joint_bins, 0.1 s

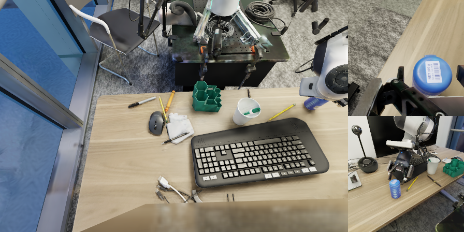R joints 16 53 4 -84 47 116 49, 568 365 102, -37 62 -69, 86 50 -1, 76. Camera 958 -261 651, -44 0 -90, -2 100 1

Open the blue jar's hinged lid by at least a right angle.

128 129 128 130 128 128 129 186
